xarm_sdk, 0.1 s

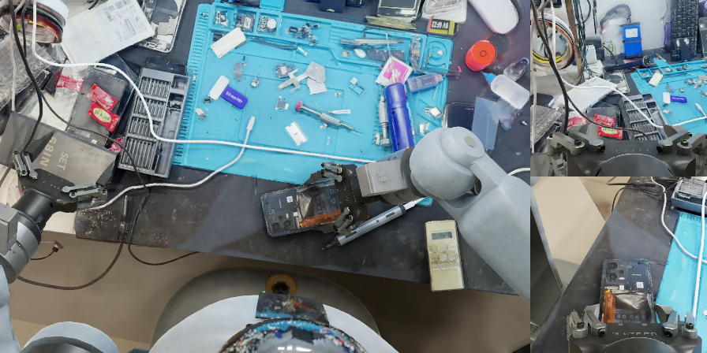R 270 -35 19, -18 55 -81, 94 33 1, 75. L 300 327 143, 78 -22 -58, -28 -96 -1, 103. Camera 125 26 1203, 15 2 -99, 13 -99 0
right.set_servo_cartesian([270.0, -34.9, 18.6, 179.0, -35.5, 109.8])
right.set_gripper_position(620)
left.set_servo_cartesian([300.4, 327.3, 142.6, -178.5, -54.3, -17.6])
left.set_gripper_position(850)

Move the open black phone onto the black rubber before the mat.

right.set_servo_cartesian([270.7, -29.3, 33.7, 178.3, -35.6, 110.2])
right.set_gripper_position(474)
